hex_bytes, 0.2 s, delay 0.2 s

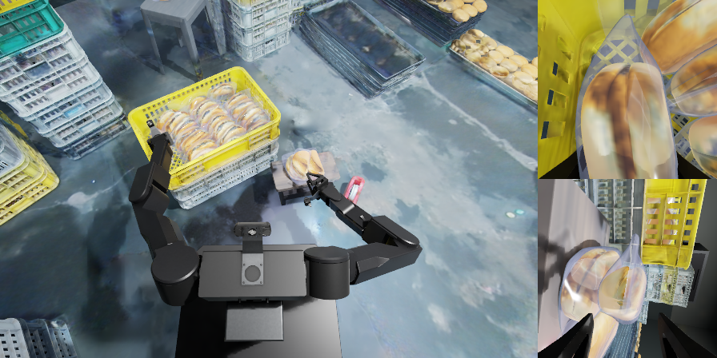R 177 1140 598, -60 23 76, -14 -97 18, 53. L -527 1131 794, -34 77 54, 85 1 52, 46. Camera 1445, 0 89 46, 100 0 0

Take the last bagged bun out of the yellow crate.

7FE7FD80580080080076A7FB8067FF80080180492C
